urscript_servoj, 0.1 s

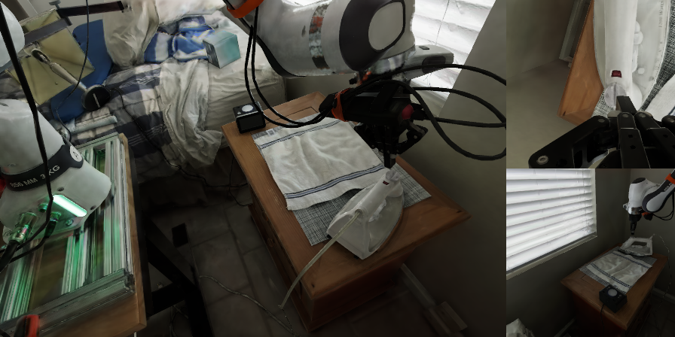R joints -42 41 21 -104 -51 146 0, 621 -283 436, 9 -29 -95, -27 91 -30, 0. Camera 276 -504 832, 18 65 -73, 90 -42 -15
servoj([-0.7294, 0.7233, 0.3697, -1.8070, -0.8951, 2.5443, 0.0035])
rq_move(255)

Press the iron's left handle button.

servoj([-0.7527, 0.7759, 0.4063, -1.7422, -0.8398, 2.5104, -0.0832])
